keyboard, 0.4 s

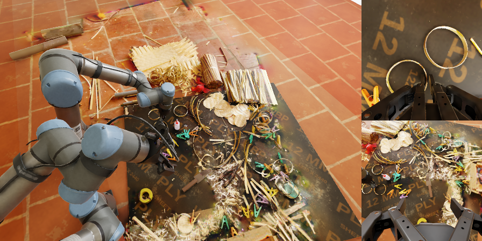R -42 622 236, 42 88 23, 46 1 -89, 88. L -119 1029 630, -18 98 -1, 30 7 95, 12. Camera 1051, 0 85 52, 100 0 0

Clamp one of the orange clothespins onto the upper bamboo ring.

L> a16 r63 w48 x1
